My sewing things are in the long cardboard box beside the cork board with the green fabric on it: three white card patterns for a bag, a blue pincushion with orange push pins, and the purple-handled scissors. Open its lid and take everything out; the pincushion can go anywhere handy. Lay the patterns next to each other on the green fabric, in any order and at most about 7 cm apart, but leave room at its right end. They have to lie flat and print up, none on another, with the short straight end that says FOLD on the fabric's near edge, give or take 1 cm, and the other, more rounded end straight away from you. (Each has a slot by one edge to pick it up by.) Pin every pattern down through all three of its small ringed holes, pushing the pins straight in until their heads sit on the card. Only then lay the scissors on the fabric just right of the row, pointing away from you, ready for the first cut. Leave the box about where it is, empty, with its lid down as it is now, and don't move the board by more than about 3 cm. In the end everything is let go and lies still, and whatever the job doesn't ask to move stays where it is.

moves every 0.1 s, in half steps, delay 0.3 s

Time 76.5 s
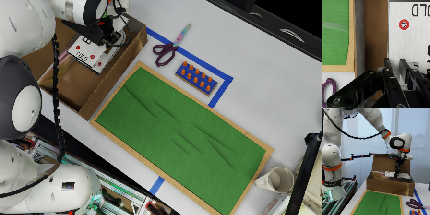C573 R438727372489598485417499556019e420600282

R575486315
R571500324504496502490
R568512333504496502490
R560552354505496502490
R552588372505496502490
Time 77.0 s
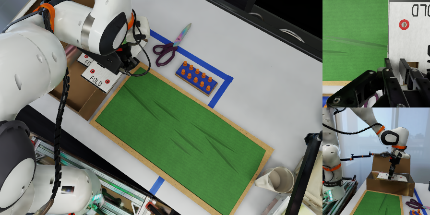C573 R455722344489598482419502559019e424595262

R539614390505494502490
R533626401503494501490
R523618423503494501490
R516608443500492500490
R505582465500494500490
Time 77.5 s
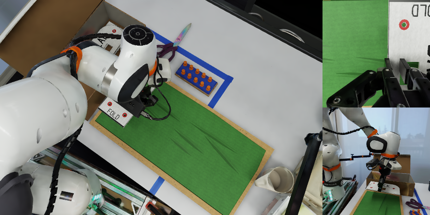C573 R468735319488598484420500561019e426595253

R499564482
R496544493
R495530498503494501490
R491522500503494501490
R489516501504494502490
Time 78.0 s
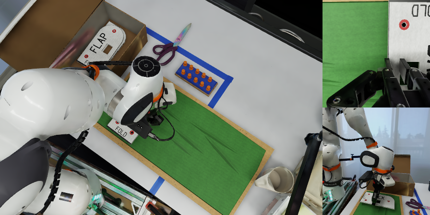C573 R470752310489598484420501560019e430596266

R489510501504496502490
R489504501
R490500503
R490498506503494501490
R490498506503494501490
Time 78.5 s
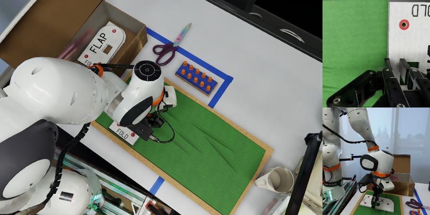C573 R471757309489598483420501560019e431598272

R489498504503494501490
R490498503
R493496499
R496496500
R497496499
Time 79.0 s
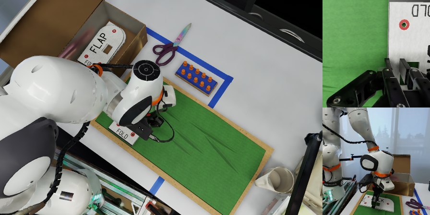C573 R470757310489598483419501558019e431598272

R497496499
R499496498
R499496498
R500496500
hold
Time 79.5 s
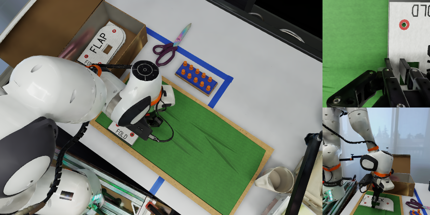C573 R470757310489598483418501558019e430598272

hold
hold
hold
hold
R499504498
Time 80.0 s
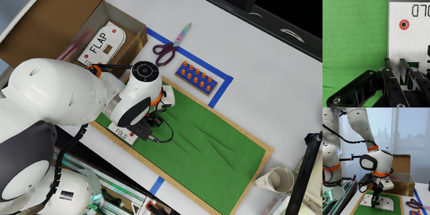C573 R469757310489598485418500558019e430597271

R501508497
R501508497500500500514
R502508499500500500514
R502506499500500500514
R504506500500500500512
R504506500
R504506500
R503506498
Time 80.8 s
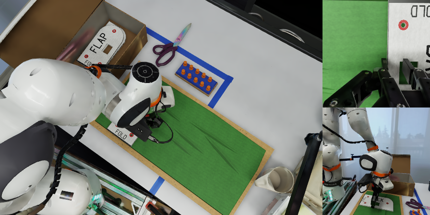C573 R469757310488598485418499558031e430597271

R503506498
R503506498
R502504499
hold
hold
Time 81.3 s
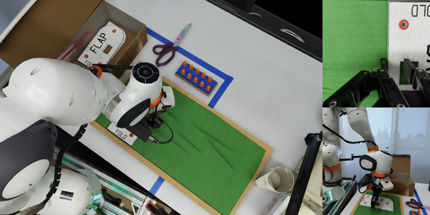C573 R469757310488598485418499558032e430597271

R497480499
R494462497
R484426509500500500508
R475394521500502500508
R459366553501504502506
R446348583
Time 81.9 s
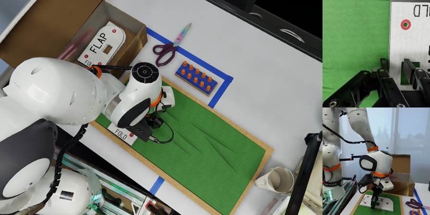C573 R469757309489598484418500557033e430597270

R437346607
R434352618
R428382633496502498500
R424412646
R419450657493502499500
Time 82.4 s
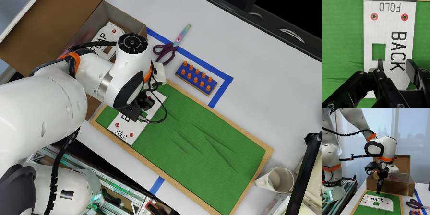C573 R462736323488598486418498557040e426594254

R419478661490500499500
R420500667488500500500
R423510672487502498500
R432538660487502498500
R442562645487502498500
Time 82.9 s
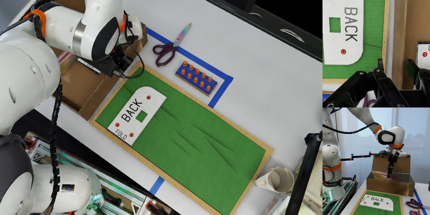C573 R446721352488599489417496555040e423595260

R463598601487504498500
R483624567489504497500
R497636536494504497500
R502638520496504498500
R502614508
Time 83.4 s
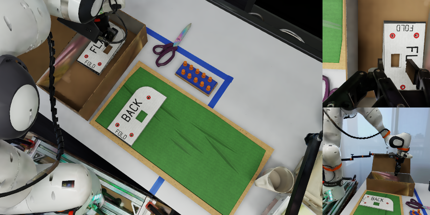C573 R433730377488598486416497554040e419601286

R501588502
R501556502
R500532500
R499512503
R500502504
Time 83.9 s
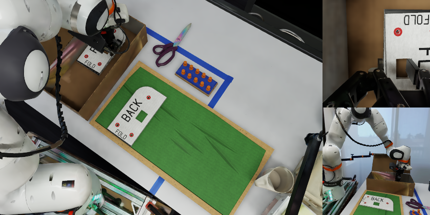C573 R433753379489598484417500555040e417610301

R500498504
R499498503
hold
hold
hold
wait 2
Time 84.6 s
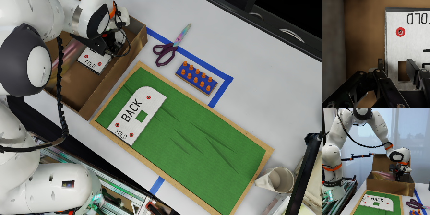C573 R433756379489598485417500556040e417612303

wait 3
R503506501497494499500
R504514502497490499500
R504518502497490499500
R504520500497492499500
R504520500
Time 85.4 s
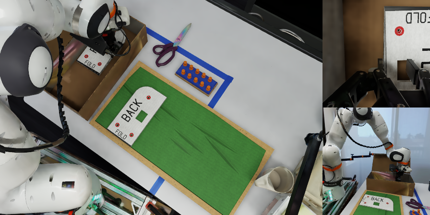C573 R433756379489598485416499555040e417612304

R504520500
R505518502
R505520502
R505518504
R505518504
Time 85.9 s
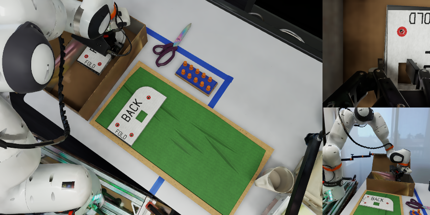C573 R432759379489598483415499552040e417614305

R505514504
R504512502
R504512502502500499460
R504512502502500499460
R504512502502500499463
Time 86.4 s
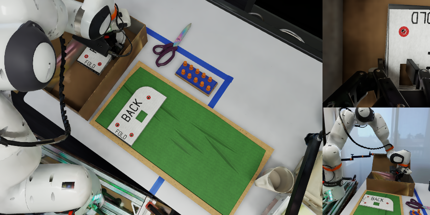C573 R433760379489598483414499552040e418614306

R503514498501500497473
R503514498499500498482
R503514498499500498482
R503514498499500498482
R503514498
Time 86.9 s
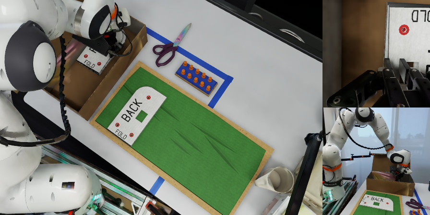C573 R433760380489598484414499552019e418614306

R503514498
R503514498
R503514498
R505498484
R505482472
R508446461
R508410449
R509360447
R508320445
R514298439
R520292434
R547342400
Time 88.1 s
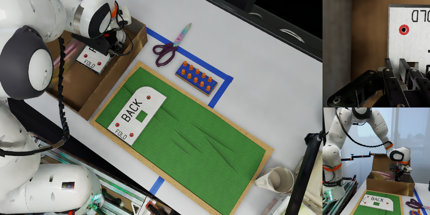C573 R435751377489598483414499551019e418610300

R571392370499506498490
R591446340499508498490
R599476322497506499490
R599490318
R596492321501502502490
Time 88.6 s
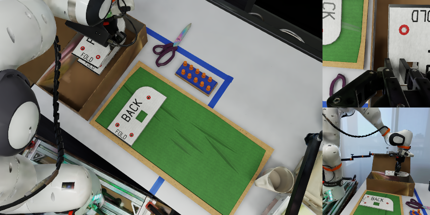C573 R444723367490598484415500552019e421598277

R592506330
R589520337505502502490
R587542345505502502490
R585560350507502501490
R583570354
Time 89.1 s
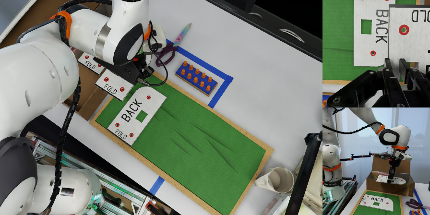C573 R466723336489598481417501556019e425595259

R582574357
R583576359503500498490
R585578362
R570582389
R555584414499498498490
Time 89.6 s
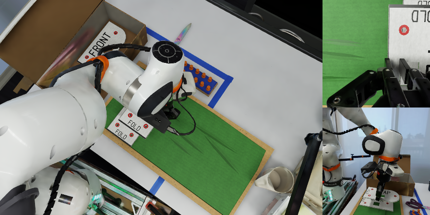C573 R485734308488598484418500558019e428595253

R528578452
R510572476
R501556490
R496542498
R495530503
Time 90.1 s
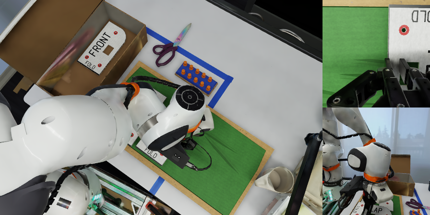C573 R496749290488598485419499559019e434597261

R494522506
R495512507
R497504506
R497500506
R498496508
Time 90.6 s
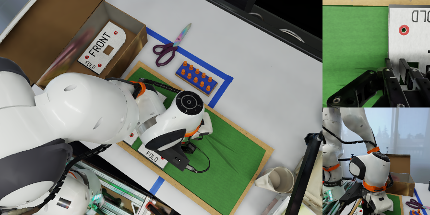C573 R496756288489598483419500558019e438599272

R498496508
R498496508
R497496506
R495496507
R494496506
R494496506
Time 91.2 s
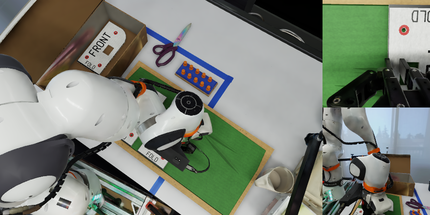C573 R496757288489598483418501558019e438600273

R495496503
R496498500
R497498499
hold
hold
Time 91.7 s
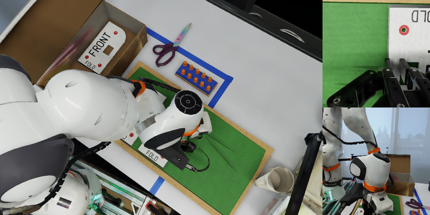C573 R496757289489598484418500558019e438600273

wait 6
R500502500
R498506501
R498506501500500500514
R498506501498500501514
R500504500498500501514
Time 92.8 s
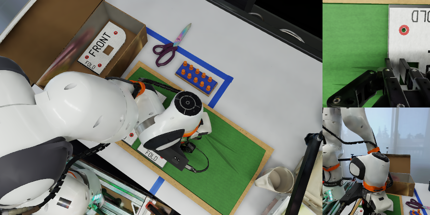C573 R496757289489598485418500558019e437599272

R500504500498500501506
R500504500
R500504500
R500504500
R500504500
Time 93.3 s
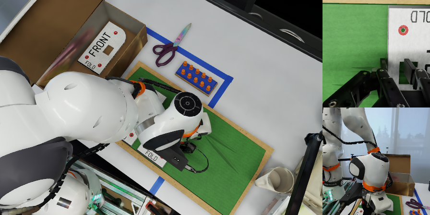C573 R496757289489598485419499558033e437599272

hold
hold
hold
R499482498
R496464498
R484430512500500500508
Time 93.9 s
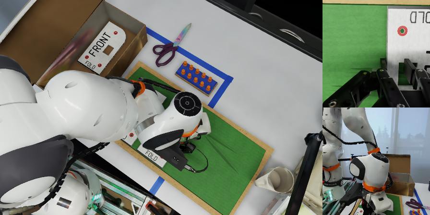C573 R495757289488598485418499558033e437599272

R470402528501502502508
R443390574504502500506
R420390607507502501500
R401398630
R392410637
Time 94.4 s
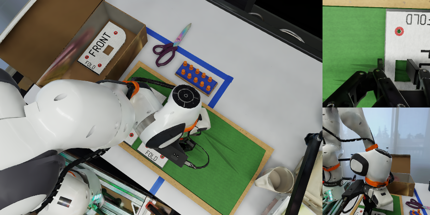C573 R494751291489598482417501556041e435598266

R392416635499500498500
R397422634
R400424635497500499500
R402426636
R404438639496500500500
